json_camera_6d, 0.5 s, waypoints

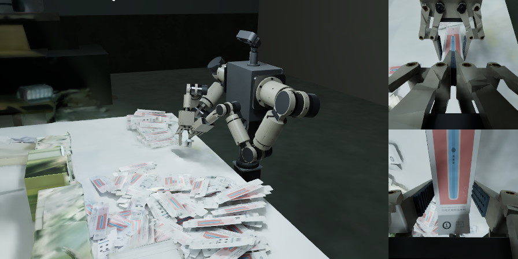R -54 78 2005, -6 100 -5, 87 8 48, 49. L -19 35 1956, -48 41 77, 87 9 49, 0. Camera 861, 0 -94 -34
{"right": {"position": [-0.054, 0.078, 2.005], "rotation": [-0.485, 0.010, 0.874, 0.872, 0.078, 0.483], "gripper": 0.049}, "left": {"position": [-0.019, 0.035, 1.956], "rotation": [-0.136, -0.906, 0.401, 0.867, 0.087, 0.491], "gripper": 0.000}}

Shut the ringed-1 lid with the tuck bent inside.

{"right": {"position": [-0.054, 0.078, 2.005], "rotation": [-0.486, 0.012, 0.874, 0.872, 0.078, 0.484], "gripper": 0.034}, "left": {"position": [-0.018, 0.053, 1.950], "rotation": [-0.085, -0.946, 0.312, 0.863, 0.087, 0.498], "gripper": 0.000}}
